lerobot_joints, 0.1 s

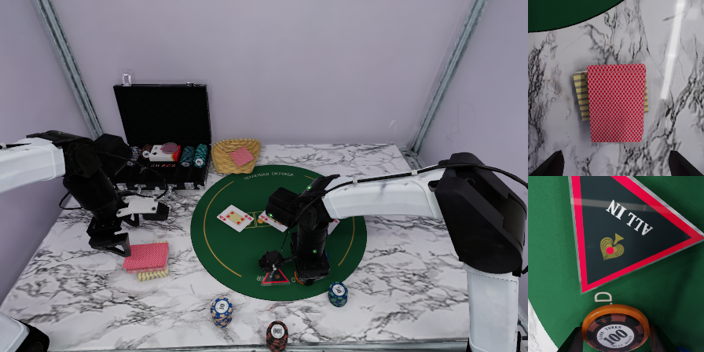R joints 53 115 79 -55 0 -44, 219 -110 15, 0 -1 -100, 99 12 0, 48. L joints -18 86 66 -66 10 65, 244 288 106, 1 -18 -98, -99 -11 1, 79. Camera -160 -6 637, 76 0 -65, 0 -100 1
{"right_j1.pos": 53.2, "right_j2.pos": 115.2, "right_j3.pos": 79.3, "right_j4.pos": -55.2, "right_j5.pos": 0.2, "right_j6.pos": -44.2, "right_grip.pos": 51, "left_j1.pos": -18.4, "left_j2.pos": 86.4, "left_j3.pos": 65.6, "left_j4.pos": -66.2, "left_j5.pos": 10.3, "left_j6.pos": 65.1, "left_grip.pos": 83}

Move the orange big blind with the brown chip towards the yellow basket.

{"right_j1.pos": 53.2, "right_j2.pos": 115.0, "right_j3.pos": 79.8, "right_j4.pos": -55.7, "right_j5.pos": 0.1, "right_j6.pos": -44.2, "right_grip.pos": 47, "left_j1.pos": -18.4, "left_j2.pos": 86.4, "left_j3.pos": 65.6, "left_j4.pos": -66.2, "left_j5.pos": 10.3, "left_j6.pos": 65.1, "left_grip.pos": 84}
